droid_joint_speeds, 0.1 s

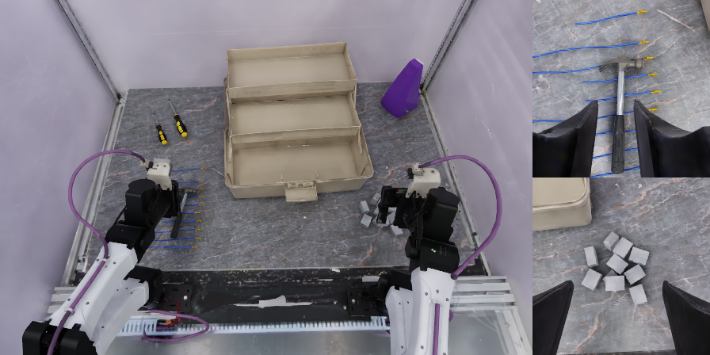R joints -16 29 30 -34 -13 -8, 216 -331 155, 84 -1 -54, -1 -100 0, 89. L joints -9 42 19 -10 -4 -2, 257 275 103, 84 -7 -54, -8 -100 0, 33. Camera -166 -18 943, 50 3 -86, 2 -100 -2

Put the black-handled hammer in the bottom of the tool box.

[0.00, 0.00, 0.00, 0.00, 0.00, 0.00, 0.00, -0.02, 0.06, -0.02, 0.07, 0.00, 0.02, 0.65]
